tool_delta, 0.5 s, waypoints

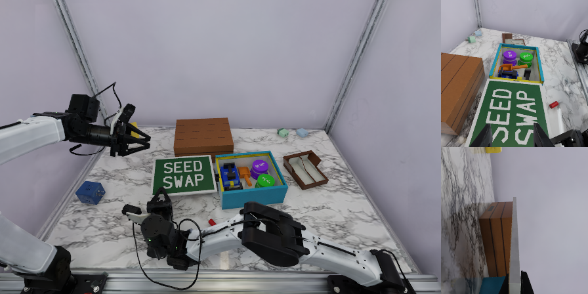R -182 558 429, -16 -2 99, 5 -100 -1, 6. L -220 404 500, 93 32 19, 22 -8 -97, 39. Camera 658, 1 64 76, 100 -1 0

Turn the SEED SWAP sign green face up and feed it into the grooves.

R493485499502498495494 L504502506499497511501
